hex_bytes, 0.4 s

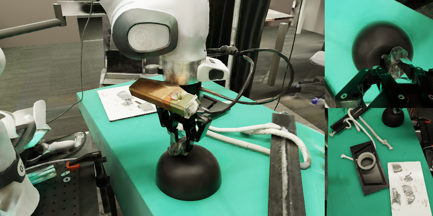R 45 381 488, 1 100 -4, -76 3 65, 36. Camera 493, 0 50 86, 100 0 0

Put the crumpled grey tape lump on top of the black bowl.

80180A7FB80B7FA80DFF8
